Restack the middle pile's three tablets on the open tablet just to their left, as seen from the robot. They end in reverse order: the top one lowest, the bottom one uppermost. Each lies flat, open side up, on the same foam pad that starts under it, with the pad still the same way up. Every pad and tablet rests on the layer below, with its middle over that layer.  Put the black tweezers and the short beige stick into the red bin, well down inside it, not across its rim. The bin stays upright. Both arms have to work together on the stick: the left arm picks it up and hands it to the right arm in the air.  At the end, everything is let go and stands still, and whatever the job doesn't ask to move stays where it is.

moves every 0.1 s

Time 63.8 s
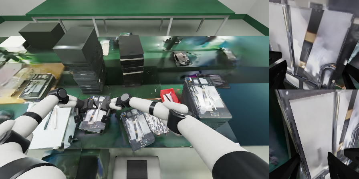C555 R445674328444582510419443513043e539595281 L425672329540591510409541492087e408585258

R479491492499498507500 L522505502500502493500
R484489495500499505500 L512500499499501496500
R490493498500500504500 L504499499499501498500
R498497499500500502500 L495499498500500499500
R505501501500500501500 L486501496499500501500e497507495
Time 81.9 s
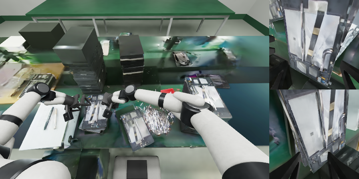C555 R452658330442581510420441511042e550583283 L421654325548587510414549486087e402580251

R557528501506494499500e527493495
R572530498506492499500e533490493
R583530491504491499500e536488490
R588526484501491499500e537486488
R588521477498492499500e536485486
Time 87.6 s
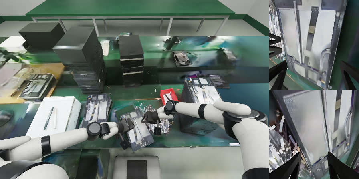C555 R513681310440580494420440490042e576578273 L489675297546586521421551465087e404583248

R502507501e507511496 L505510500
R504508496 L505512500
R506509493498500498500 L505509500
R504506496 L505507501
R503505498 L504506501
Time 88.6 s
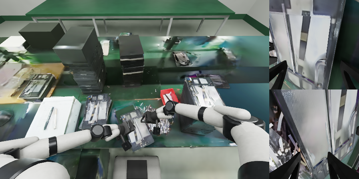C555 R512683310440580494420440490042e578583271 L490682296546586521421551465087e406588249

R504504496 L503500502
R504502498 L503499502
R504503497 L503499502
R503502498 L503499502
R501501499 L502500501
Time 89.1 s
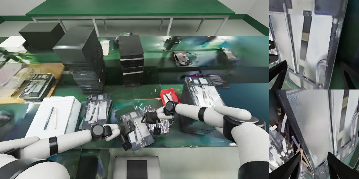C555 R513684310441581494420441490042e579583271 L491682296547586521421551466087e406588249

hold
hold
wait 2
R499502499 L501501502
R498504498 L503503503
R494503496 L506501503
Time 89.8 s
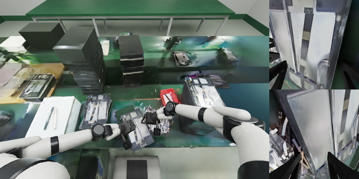C555 R513685309442581494420441491042e579584271 L491683297547585522422552466087e406589250

R490501495 L508499502
R485498494499499502500 L510495504500501498500
R483496494498499504500 L512492505501501497500
R479496492498499505500e500509499 L514490508502500497500
R475495490498499506500e500510499 L517488508502500496500
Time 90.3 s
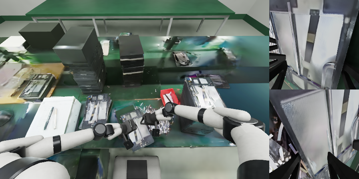C555 R512685308442581494419442491042e579585270 L493683298548585521421552467087e407590251

R477494490498498506500 L516488507502500496500
R477493490498498505500 L515487507502501496500
R477488490498498505500 L515482507502501496500
R477483490498498506500 L515477507502501496500
R477476491498498507500 L515470507503501496500
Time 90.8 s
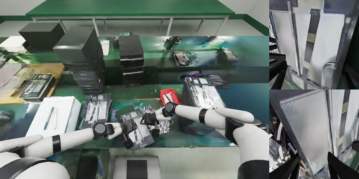C555 R512683308443582494419443492043e580584270 L493681298547586521421551466088e407589251

R477473491498498506500 L515467507503501496500
R477479491498497506500 L515474506502501496500
R477487490498497506500 L515482504502501495500
R477491489497497507500 L515487503502501495500
R477491488497497507500 L515487503502501495500
R476490489497497507500 L515487503502501495500
R476490489498497507500 L515487503502501495500
R476491489498497507500 L515487503502501495500
R476491489498497507500 L515486503502501495500
R471477491498498507500 L510473505502502495500
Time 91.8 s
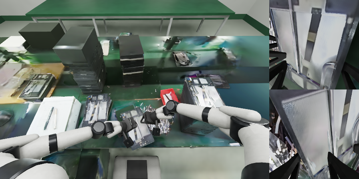C555 R512679308443582494418443492043e582580269 L493676299547586522421551466088e406585250

R466463493498498507500 L506460506502502495500
R463453496498498507500 L502450510502502495500
R463451497498498507500 L502449512503503496500
R462454495498498507500 L501453509502503496500
R462456494498498507500 L501455508502503496500
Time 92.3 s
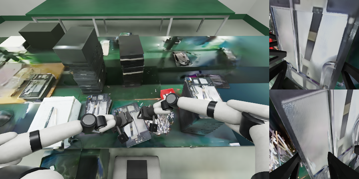C555 R506664310443582496418443494043e582572269 L486661302547586521421551467088e402574247

R453464497498498507500 L493464511502504495500
R445471500498499507500 L485472514502505495500
R448478498499498507500 L488481512502503495500
R448482498499498507500 L489485511501503495500
R447485502499500507500 L489487511501505494500
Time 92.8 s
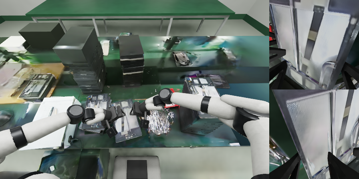C555 R493658314443582497418443497043e578571273 L473655308548586520420552470088e401567244

R442485504499500507500 L484488514501504495500
R441486502498500507500 L483489513501505495500
R441486501498500507500 L484490512501505495500
R442486501499500507500 L485491513501505495500
R443486501499499506500 L486492512501505495500
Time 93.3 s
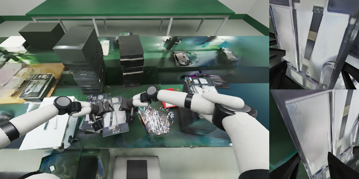C555 R476657320442582501418442500043e568576278 L456654315548586518418551475088e401566244

R443487501499500506500 L485493513501505494500
R444486502499500506500 L487493512500505494500
R444486501498500506500 L487494512500505495500
R445486502499501506500 L488494513501505495500
R446486502499501506500 L489494514501505494500
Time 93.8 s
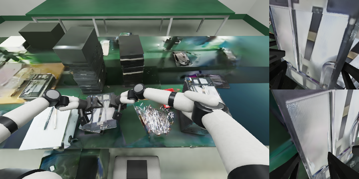C555 R459657326442581503419442504043e555581282 L439654321549586516417551479088e401569247

R445485501499500506500 L488494514500505494500
R444485502499500505500 L488495514500505494500
R455486497499499505500 L499496509500504494500
R461488494500499505500 L505498507500504494500
R464491496500499506500 L508500507500504493500
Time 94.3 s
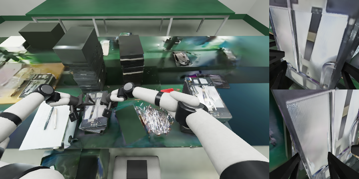C555 R447657330442582505419442507043e544584284 L426655326550586513416551482088e403574252

R467497495500499506500 L511506508501503493500
R473503492499498506500 L517512504500503494500
R478500490499498506500 L521509502500503494500
R478493490499498506500 L522502502501502494500e501514501
R483490494500498505500 L512497501501501496500e499510498
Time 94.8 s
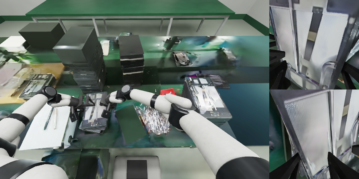C555 R445662331443582506418443508043e539587284 L425660327550586513416551483088e404580254

R489494497500499504500 L505499497499501497500
R496497500500500503500 L496501493498501499500
R504501503500500501500 L489503493498500501500
R506499504 L490501495
R506497504 L493499496
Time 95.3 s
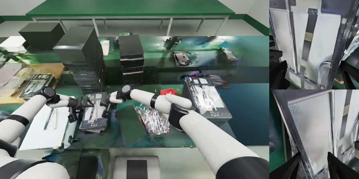C555 R446663331443582505419442507042e540587284 L423660326550586512416552483087e404582253

R503493503 L496495497
R504490504 L496492497e496500495
R502484503 L495487497e495497494
R502482503 L495485497
R503479504 L496482495
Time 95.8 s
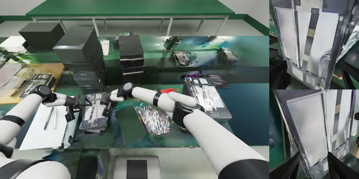C555 R447657331441581504419441507042e543584284 L421656325551585512417552482087e402580252

R503476504 L497476498
R506467505 L494465499
R509460507 L490459498
R515455510 L484455496
R518454511e518466498 L482454496
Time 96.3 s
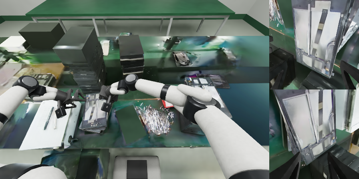C555 R450640332441581504419441507042e549576284 L418639324551586511416552482087e401571250

R513471508e511476498 L488472497
R506489505 L494488499
L499498498
L500500498
L501500498
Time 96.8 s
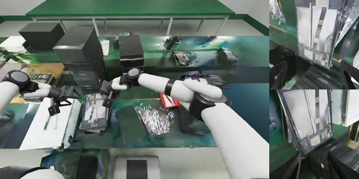C555 R453634334442581506419441507042e551570284 L415633325550586512416551482087e401568249

L500501497
hold
hold
hold
hold
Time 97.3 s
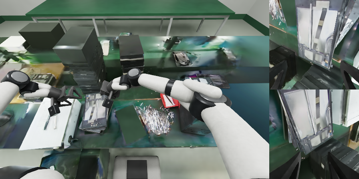C555 R453635333442581506419442507042e551570284 L415633324550586512416551482087e401568249

hold
hold
hold
hold
hold
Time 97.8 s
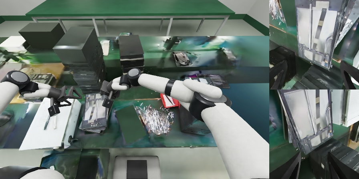C555 R453635333442581506419442507042e551570284 L415633324550586512416551482087e401568249

hold
hold
hold
hold
hold
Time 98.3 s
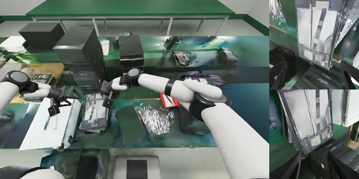C555 R453635333442581506419442507042e551570284 L415633324550586512416551482087e401568249

done
